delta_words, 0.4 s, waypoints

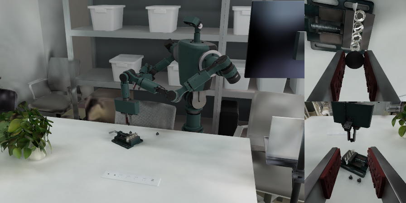R -104 589 1880, -20 29 -94, -98 0 21, 26. L -141 723 1619, 7 100 2, 84 -5 -54, 18. Camera 870, 0 34 94, 100 0 0

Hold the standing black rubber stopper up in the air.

R left 1 up 1 tipaway 0 open 1 L left 7 down 37 near 15 cw 8 tipleft 3 close 7
